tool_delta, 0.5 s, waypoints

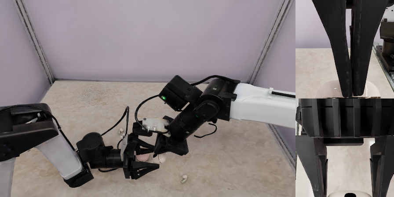R 31 472 315, -51 86 -3, -1 3 100, 0. L 21 515 317, 100 -5 0, 0 -1 -100, 53. Camera 657, 0 66 75, 100 0 0

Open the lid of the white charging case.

R477510503496497504500 L499500500500499499489
